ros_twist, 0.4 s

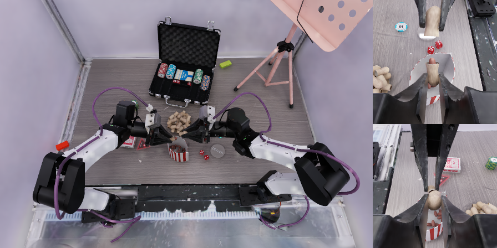R 216 -13 196, 16 99 -6, 99 -16 1, 18. L 221 48 153, -13 -96 -25, -99 11 7, 16. Camera -154 18 955, 47 -4 -88, -10 -99 0

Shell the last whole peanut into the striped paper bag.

right_twist: {linear: {x: -0.003, y: 0.011, z: -0.021}, angular: {x: -0.63, y: 0.08, z: 0.01}}
right_gripper: {position: 0.015}
left_twist: {linear: {x: 0.006, y: -0.001, z: 0.000}, angular: {x: 0.49, y: 0.53, z: 0.23}}
left_gripper: {position: 0.013}
